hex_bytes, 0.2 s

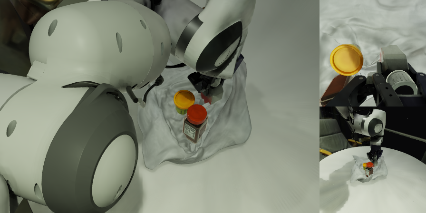R 123 839 525, 0 100 2, 84 -1 54, 34. Camera 907, 0 87 49, 100 0 0

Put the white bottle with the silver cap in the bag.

8008037FC800800800FFF
